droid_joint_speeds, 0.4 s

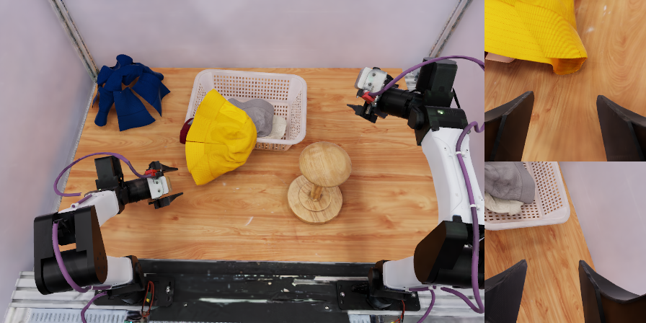R joints -6 81 78 -29 -51 -67, 404 -234 297, 60 72 -34, 73 -33 60, 54. L joints 12 78 25 -2 67 79, 281 221 70, 42 -85 -31, -86 -27 -43, 65. Camera -170 13 951, 51 3 -86, 2 -100 -2

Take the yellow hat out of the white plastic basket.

[0.00, 0.00, 0.00, 0.00, 0.00, 0.00, 0.37, -0.41, 0.26, -0.20, 1.14, -0.30, -0.73, 0.33]
